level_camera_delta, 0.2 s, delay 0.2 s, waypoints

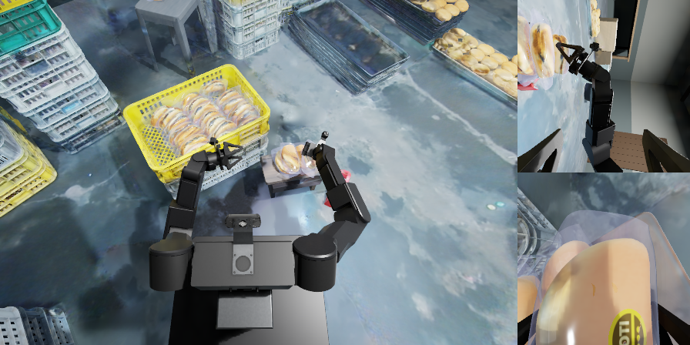R 255 1164 713, -20 86 47, 91 34 -24, 81. L -82 964 594, 94 13 33, 10 -99 10, 68. Camera 1445, 0 89 46, 100 0 0

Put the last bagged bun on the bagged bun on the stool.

R508494503500499500499 L500500500500500500501
